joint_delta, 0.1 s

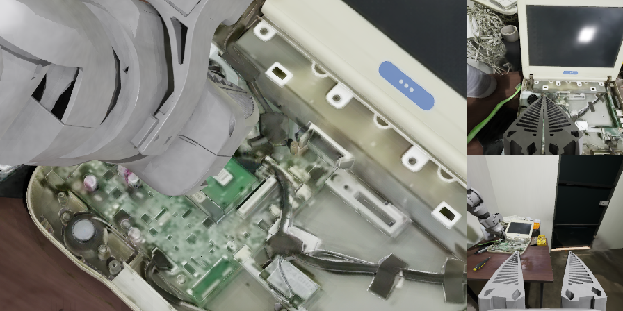R joints -143 4 9 -168 4 -24 7, 361 -263 213, 94 0 -34, 1 -100 3, 119. L joints -33 -25 -166 -51 154 26 2, 718 69 39, 45 -3 -89, -8 -100 -1, 0. Camera 447 -143 804, 30 23 -93, 60 -80 -1

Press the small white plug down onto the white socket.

L497501497502498502506501
